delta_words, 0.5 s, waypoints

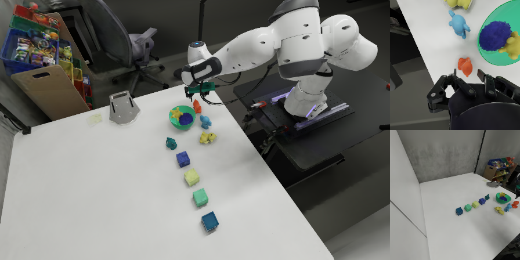R 14 795 797, 2 100 0, -99 2 -14, 66. Camera 894, 0 81 59, 100 0 0

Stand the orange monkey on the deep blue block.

R left 10 up 3 away 2 cw 2 tipleft 1 close 1
